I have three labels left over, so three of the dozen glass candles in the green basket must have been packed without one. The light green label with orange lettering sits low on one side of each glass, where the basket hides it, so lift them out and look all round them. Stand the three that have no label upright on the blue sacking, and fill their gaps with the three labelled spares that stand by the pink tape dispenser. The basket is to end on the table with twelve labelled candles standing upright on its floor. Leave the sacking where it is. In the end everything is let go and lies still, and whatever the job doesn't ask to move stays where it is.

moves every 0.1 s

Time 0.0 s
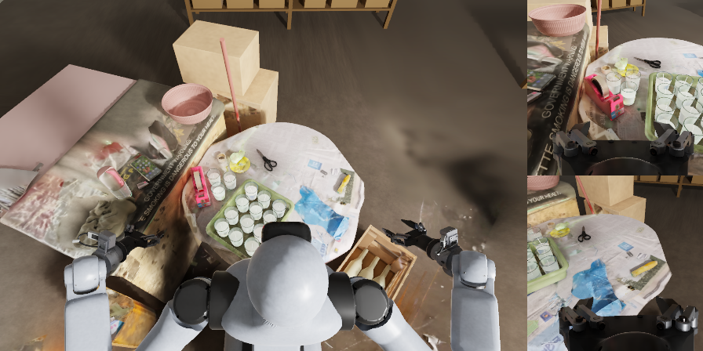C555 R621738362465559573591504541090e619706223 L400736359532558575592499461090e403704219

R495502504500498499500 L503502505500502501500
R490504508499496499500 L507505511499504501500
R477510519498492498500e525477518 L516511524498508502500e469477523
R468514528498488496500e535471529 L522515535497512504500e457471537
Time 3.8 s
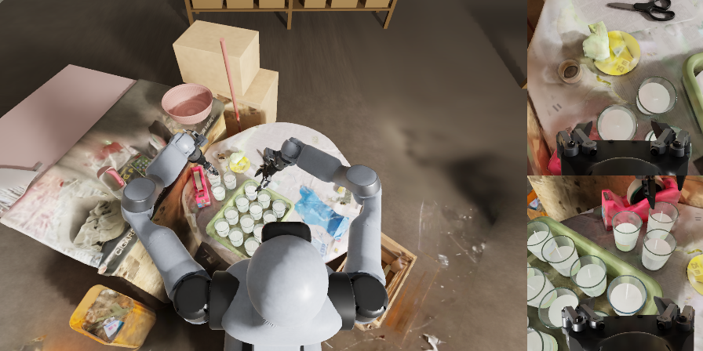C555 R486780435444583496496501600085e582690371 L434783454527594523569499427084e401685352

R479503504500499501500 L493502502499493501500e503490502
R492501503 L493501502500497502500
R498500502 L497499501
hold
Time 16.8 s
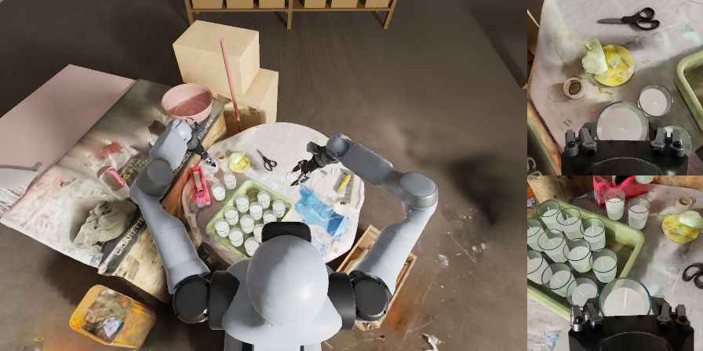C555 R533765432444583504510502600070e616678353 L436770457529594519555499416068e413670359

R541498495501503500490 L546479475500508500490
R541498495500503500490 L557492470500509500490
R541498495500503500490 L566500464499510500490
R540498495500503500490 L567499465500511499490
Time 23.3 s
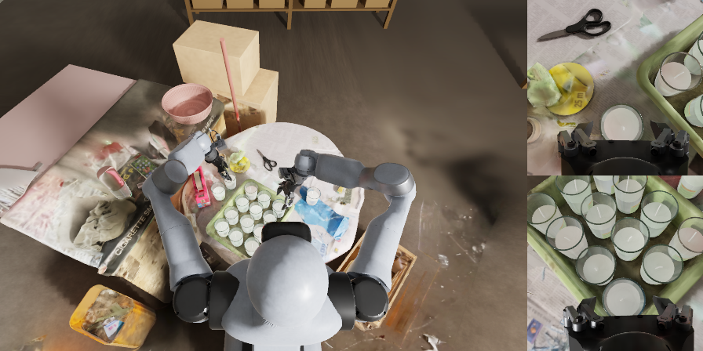C555 R516783411467594490475502597082e601675363 L454788450533594511531500405082e421674364

R496524498 L501525501
R499523499 L501522501
R501519500 L501518502
R501516500 L501514501
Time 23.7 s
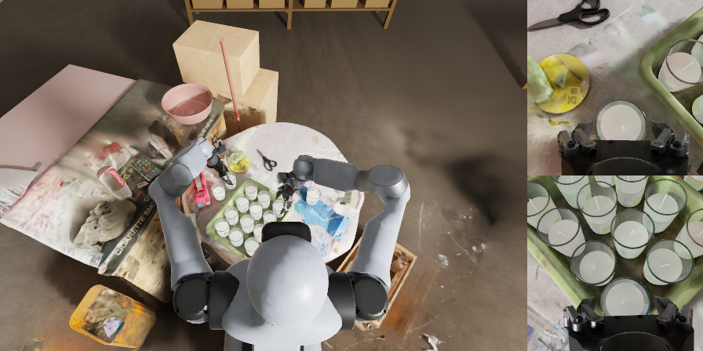C555 R515792411467594490475502597082e599679365 L454797450532594510531500405082e423681366

R500509500500499500474 L501507502500500500473
R500504499500499500474 L501502502500500500473
R500502500500500500482 L502499502500500500482
R500502499500500500489 L501499501500500500487
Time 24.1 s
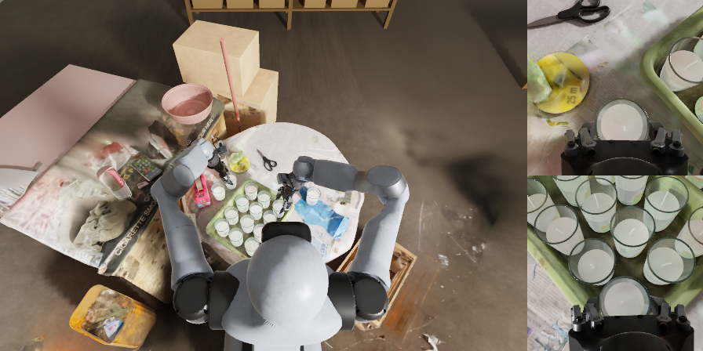C555 R515794411467594490475502597069e598681365 L455799450532594510530500405069e424682366

R500502499500500500489 L501499500500500499487
R500502499500500500489 L501499500500500499487
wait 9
R500497499 L500494500
R500492499 L500488500
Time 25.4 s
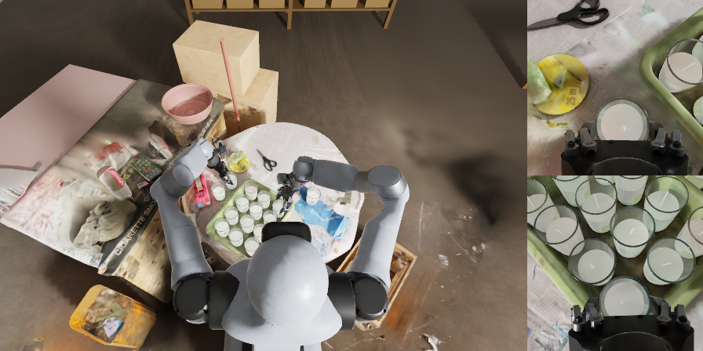C555 R515794411467594490475502597069e599680365 L455798450533594510530500405069e423681366

R500479499 L500472501
R500466502 L500461500
R498454504 L499450501
R497449503 L499447500
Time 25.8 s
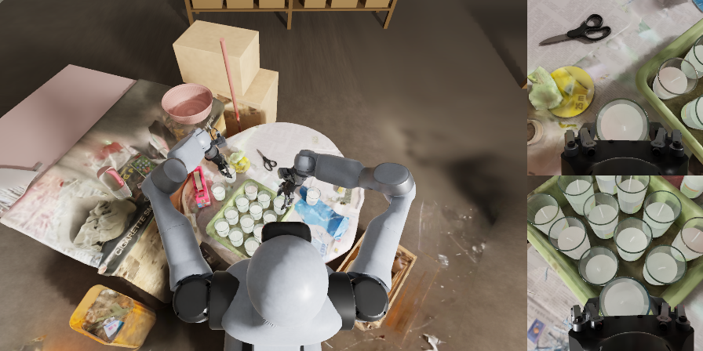C555 R516784410468594489475503597069e600675363 L455784451533594510531499405069e421672364

R503450502 L508451494
R510453501501501501490 L516457489500501501490
R527467499501504500490 L534476475499503501490
R539478496501505500490 L546490467500504501490
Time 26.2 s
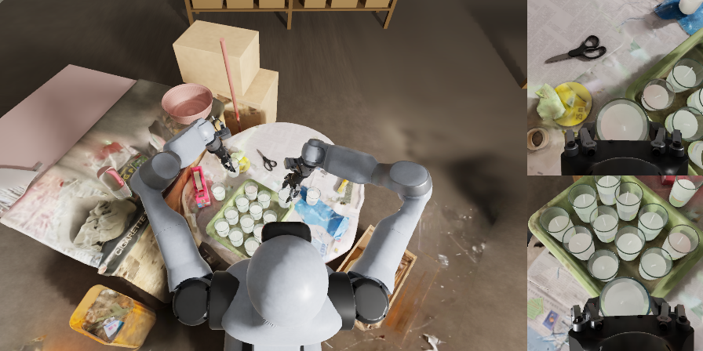C555 R521767410467594491478502597069e607666358 L461767447532594511530501405069e419659360

R551491494500506500490 L556499458499505500490e494487492
R555495494500507500490 L557500458499505499490e497490495
R556497493500507500490 L558500459499505499490
R555496493500507501490 L557500459499505500490
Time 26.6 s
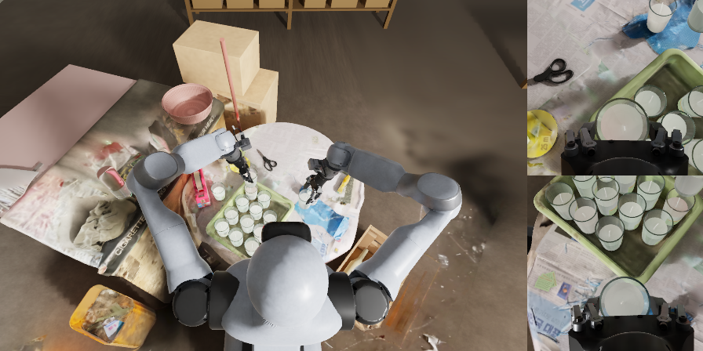C555 R547765408467594494489502599069e623665344 L486767431533594508525500403069e419653358

R555496494501507501490 L558500459500505500490
R556496495501507500490 L557500459500505500490
R553496494500506500490 L556501458499505500490e526485505
R551497495500506500490 L556501459500505500490e532483505
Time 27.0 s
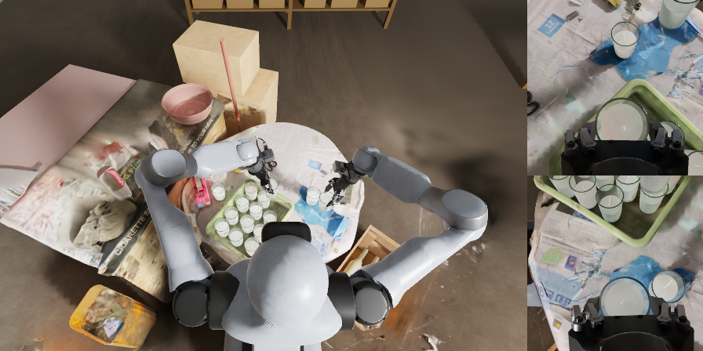C555 R570765405466594497498502600069e633666331 L510766416534594507520499402069e426650359

R538504499501505500490 L537510470500504502490
R524510501501504501490 L522519479499503502490
R509511500 L510520490
R504510500 L505517494e513499504
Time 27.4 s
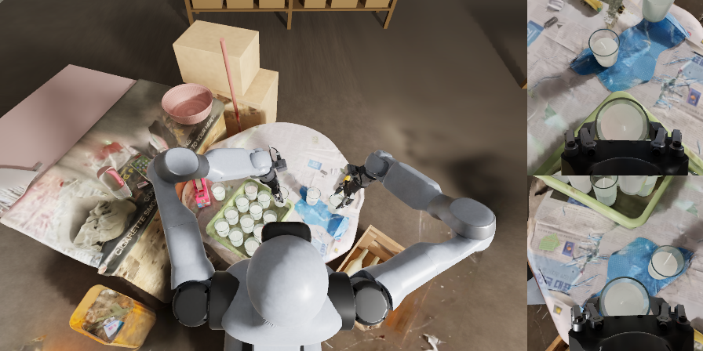C555 R579769404466594499503502600069e637668326 L518772409533594505517499402069e432650362

R500504501 L501509498e510495501
R500500502 L497504500
R500498503 L498501501
R500498502
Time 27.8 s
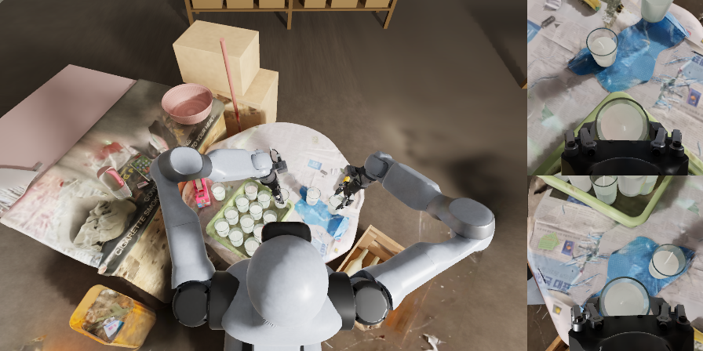C555 R579771404466594499503502600069e637669326 L519774408533594505517499401069e435649362

R500498502
R499498502
R500498502
R500498501
R500498501
R499498501
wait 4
R500506500 L499505501
R499512500 L498511501501500499490
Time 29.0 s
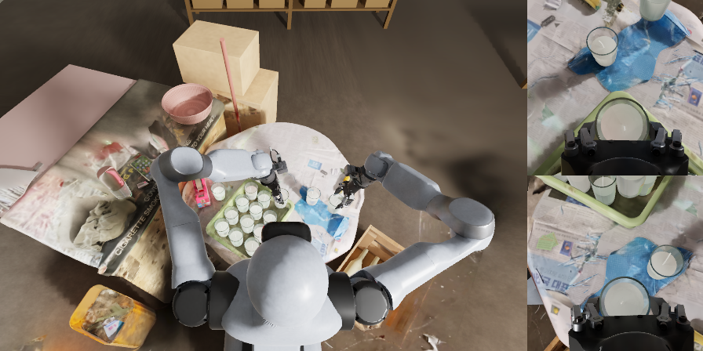C555 R579770405465594500503501600069e637669326 L519774409533594505517499401069e435649362

R500525500 L497524501
R500534499 L497533499
R501539497 L497538499
R501539497 L499537500
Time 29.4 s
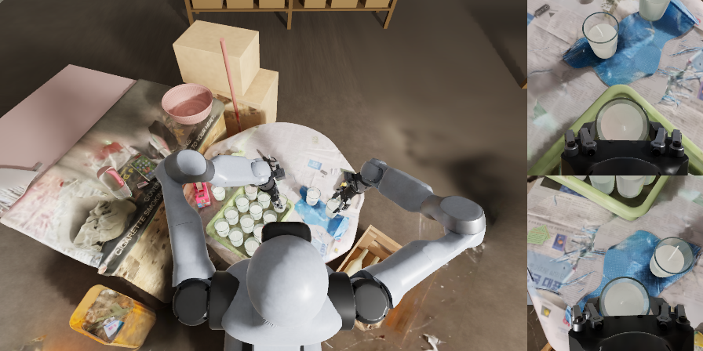C555 R578783406465594500502501600069e635673330 L518788409534594506517500401069e436657366

R501533498 L500531500
R502527497 L500525500
R501519498 L500517501
R501515498 L499513501
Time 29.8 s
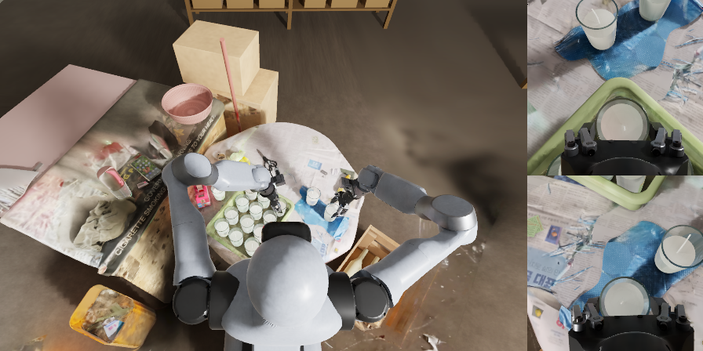C555 R578793405466594500502501600069e634676333 L518797409534594506517500401069e438664368

R500509499500500500515 L500507501500499500514
R501505499500500500516 L500503500500500500514e495507501
R501503499499500500512 L500501500500500500511e495506500
R501503498
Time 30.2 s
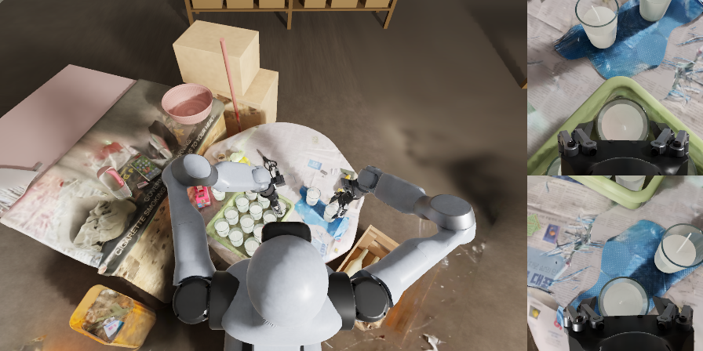C555 R578794406465594500502501600082e633677334 L518798409534594506517500401082e437666368

R501503498
R501503497
R501502498
R501501498
R501501499
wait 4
R500493500 L500493500
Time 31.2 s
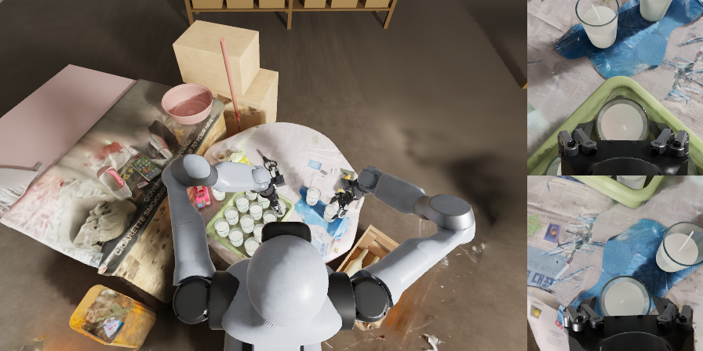C555 R579794405465594499502502600082e634676334 L518798409534594506517500402082e437665368

R500485500 L500486500
R496469501 L500469500
R493457500 L499457499
R471464495502497500500 L481461507
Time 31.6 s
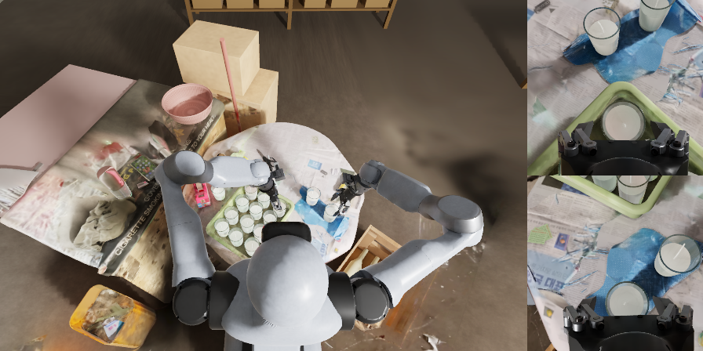C555 R577782404466594499503502600082e634673332 L516785409534594506517500401082e433658365

R451477489502495500500 L463473512500499501500
R435491480500492500500 L442491518499498504500
R430497480501492500500 L435500520499498504500
R428501477500492501500 L430504523500497504500
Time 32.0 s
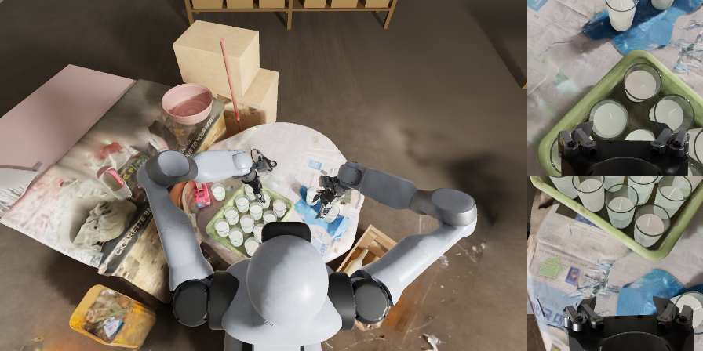C555 R555779399467594498496501600082e631670336 L498781415531595505518499402082e425653360

R429502475499492501500 L430504523500497504500
R430501477500492500500 L432503523499498503500
R429501477500492500500 L431503524499497503500
R430501477500492500500 L430504524500497504500
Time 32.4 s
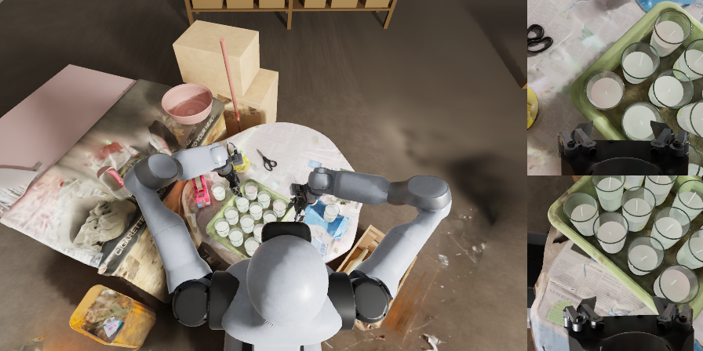C555 R523780388467594493484502599082e617671351 L467782424526596505521499402082e417654357

R430501477500493500500 L430505523500498504500
R438501480501494501500e455493531 L438504520500498503500
R445501482501494501500e454488526 L445503518500497503500e488514498
R467501490501495499500 L463502512499498503500e491512499
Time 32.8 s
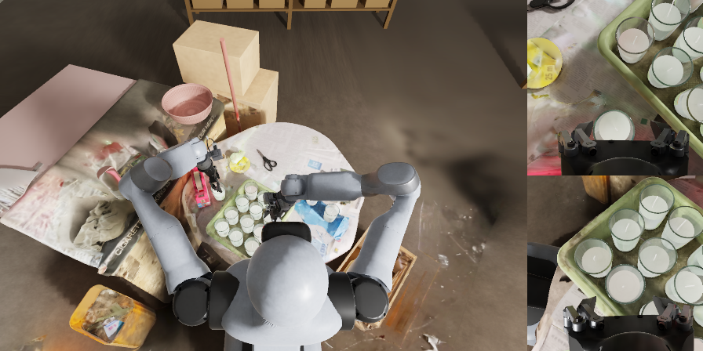C555 R499781379467594490476502597082e601669362 L443784431521598505524500403082e413658356

R479500496 L479501509
R491499501e487491504 L493499505
R496499500e491490502 L497500502
R501499503
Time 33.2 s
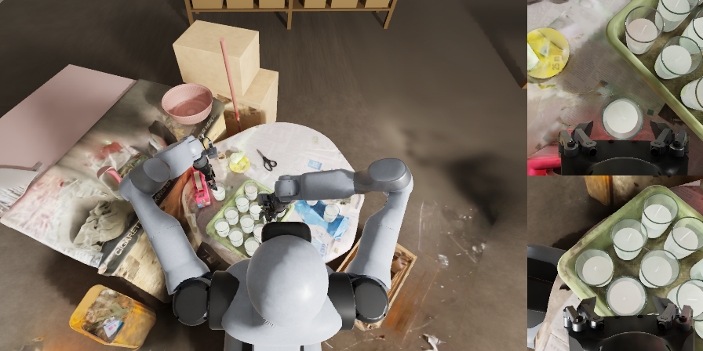C555 R495781378467594490475502597082e596667364 L439784433520598505524500403082e412660356

hold
hold
R500499502
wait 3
R498505500 L502505500
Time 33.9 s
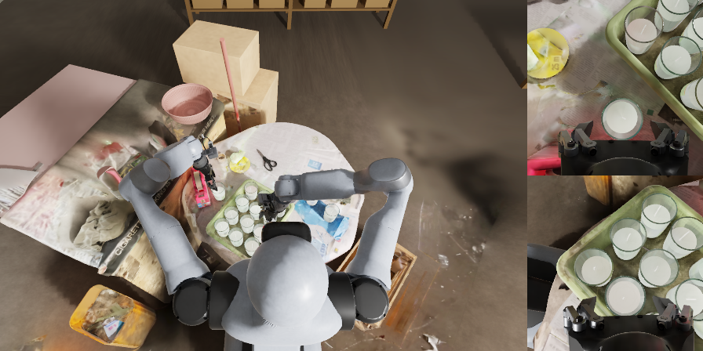C555 R495781379467594490475501597082e595667364 L439784433520598505524499403082e412661356

R495509500 L504511501
R494517498e483497506 L506519501
R495522498e480496507 L507523502
R500523500 L504523501
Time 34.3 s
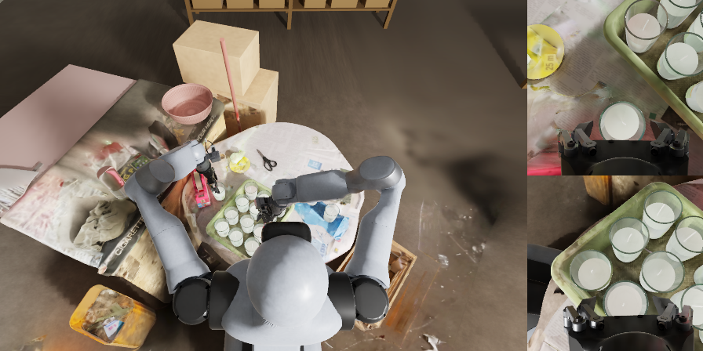C555 R493787378467594490475501597082e589667367 L441792433520598504524499403082e414665359

R501522501 L502522501
R501519499 L501518501
R501515499e491502503 L501515500
R500508500500500500474e491496502 L501507501501500500473
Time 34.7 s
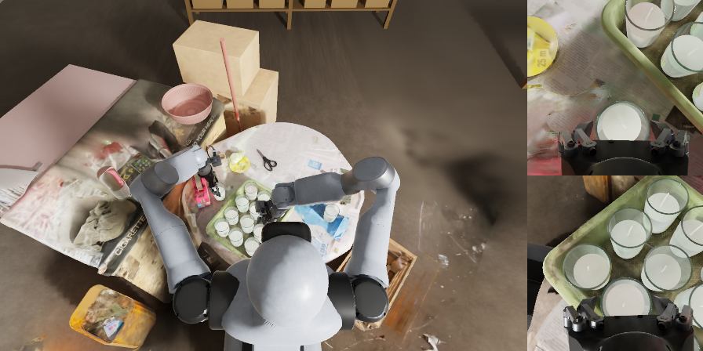C555 R493794378467594490475501597079e587670368 L441799433520598504524499403078e415669360

R502503500500500499474 L501502501501500500473
R501500502500500500482 L502500500500500499482
R500500500500500500489 L501500500500500499487
R500500500500500500489 L501500501500500500487
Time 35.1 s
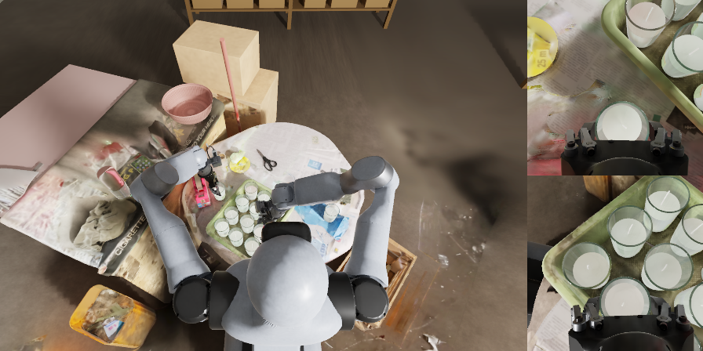C555 R493794378467594490475501597069e586669368 L441799433521598505524500403069e415669360

R501500500500500500489 L501500500500500500487
hold
R500495500 L500493500
R500490500 L500487500
R499476500 L499470502
R498464500 L498458502
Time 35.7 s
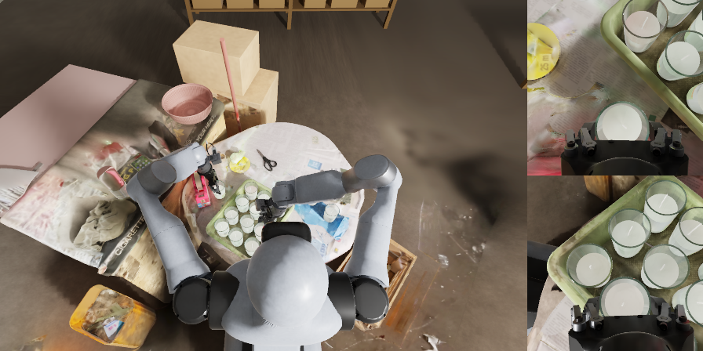C555 R494788378468594490475502597069e587664367 L442791433521598504524499403069e414665358

R497454501e503464488 L499447502
R498450500e502459485 L499444501
R507453504500502500490 L506450492
R515457507500506500490 L514457484e487473479
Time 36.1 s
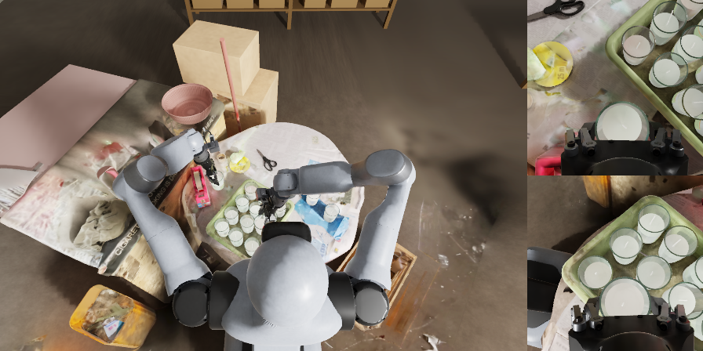C555 R496770379468594491478502598069e591651360 L443771431520598505524500403069e411652352

R531473515501512501490 L529476467e486478479
R543486518500516501490e530480473 L543489457500502499490
R554497520499519500490e529482472 L550497447499504499490
R555497523501520500490 L549498447500504499490
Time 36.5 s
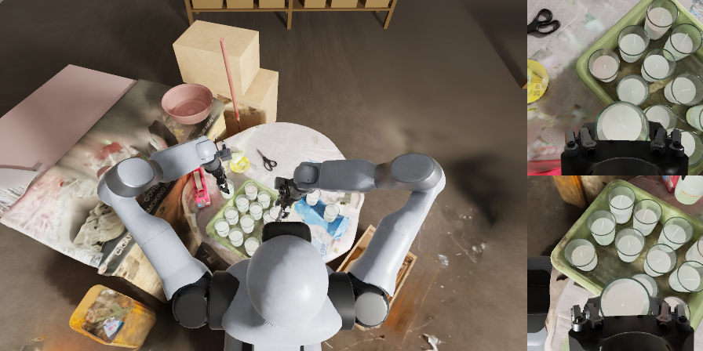C555 R514765388466594499502501600069e603644350 L459767415520598505523500403069e407645345

R556499523500521500490 L549498447500503499490
R555499521500520500490e525492474 L548498447499503500490e509482494
R554499523500520500490e519489475 L548498448499503500490e516480498
R556498524500520500490 L545500448500503501490
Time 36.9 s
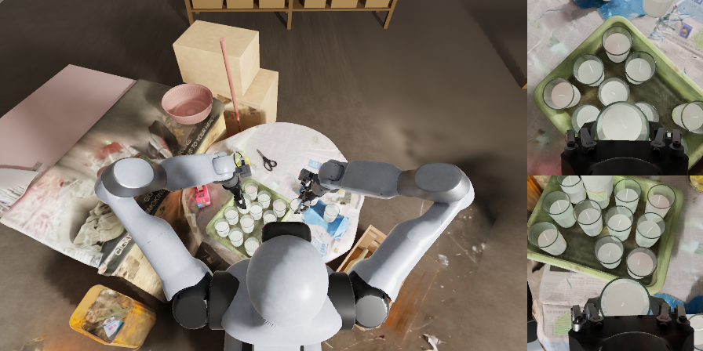C555 R537765397468594509531502595069e614642340 L479767395521598505521500402069e410639343

R555499524501520500490 L544501447500503500490
R554498525501520500490e513495480 L547499447499504500490e524484505
R538505518500515501490e501492492 L536507461499503500490e531485509
R527511514501509500490 L522516475501503501490
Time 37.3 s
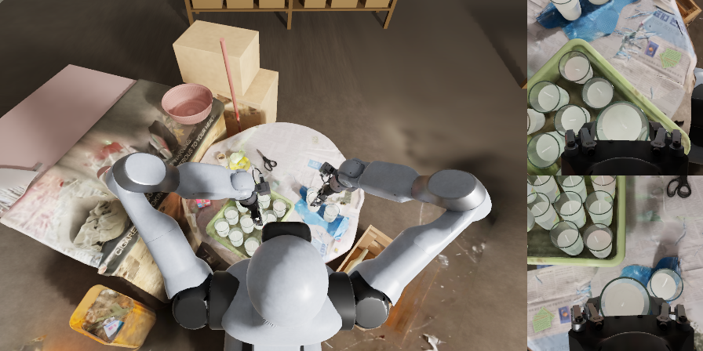C555 R555765405470594517552501585069e619642334 L495767379522598503518499402069e418635345

R512513505500504500490 L507518488
R504512502e491497508 L504516492e522494507
R500507501e490494506 L502508500e519490503
R502502501 L496503502
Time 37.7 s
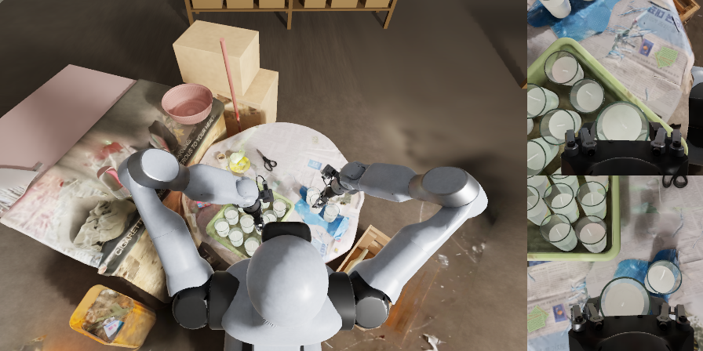C555 R558771406471594517555502584069e617642337 L497774375521598503517500401069e425634349

R500498503 L497500503
R499497503 L499499502
R499498502 L499499502
R499499501 L499500502
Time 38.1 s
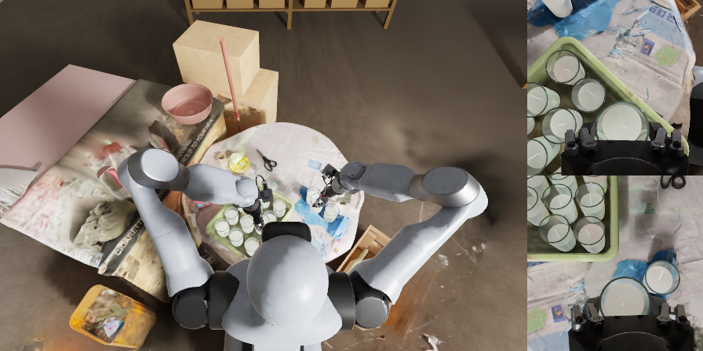C555 R559770406471594518555501584069e617642337 L497774376521598504517500402069e425634349

R499499500
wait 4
R499506500 L499506500
R499512501 L498512500
R500526500 L498524499e517505512
R501534500e492514519 L499533499e520511517
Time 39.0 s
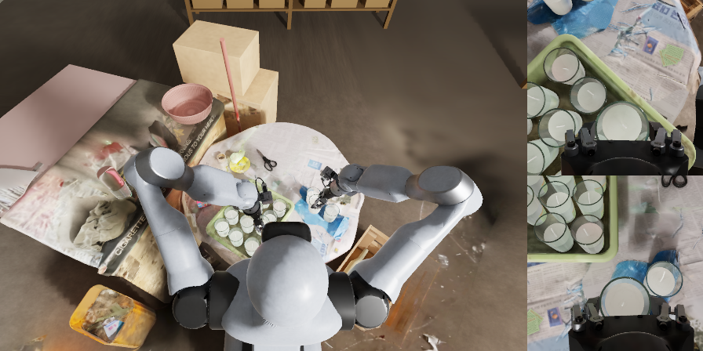C555 R558776407470594518555501584069e616645340 L497780376521598504517501401069e428636352

R502539498e493517520 L496537498
R503539498 L497538498
R502533498 L500531498
R501526499 L500525498
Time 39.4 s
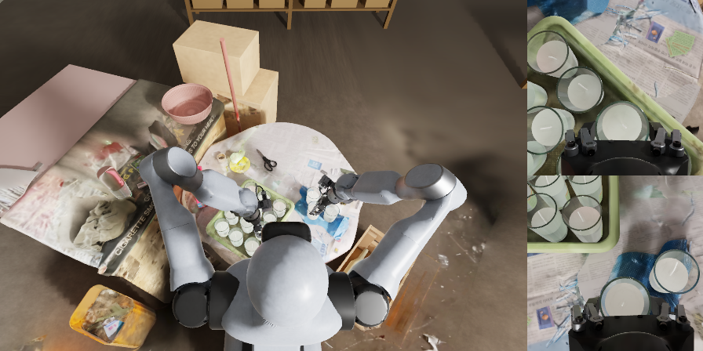C555 R558790406470594518555502583069e614651347 L496794376521598504517500402069e432645359

R501518500 L500518500
R502514500 L499514499
R501508500500500500516 L500507500499500500514
R501504500500500500516 L500503499499500500514e495506501
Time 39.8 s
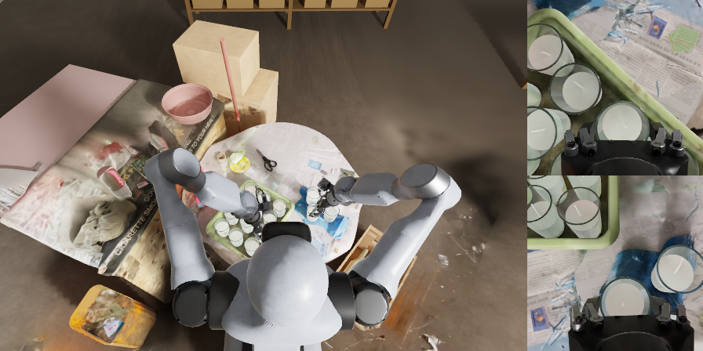C555 R558794407470594518555502583075e613654349 L496798376521598503517500402074e433648361

R501502500500500499512 L500501500500500500512e494504500
R502502499
R501502498
R501502498
R501502498
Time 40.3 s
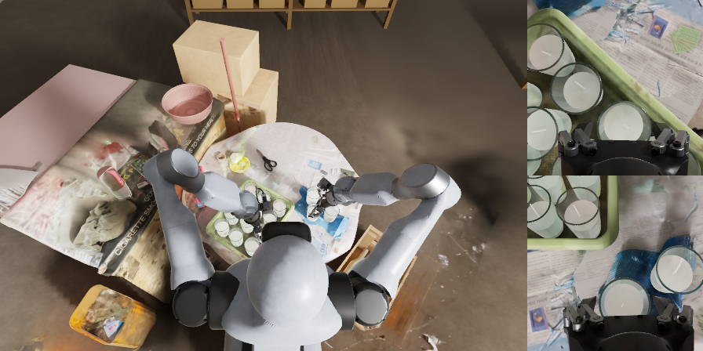C555 R558794407471594518555501583083e613654349 L496798376521598504517500402082e432649361

hold
hold
hold
R500495500 L500494500
R500490500 L500489500
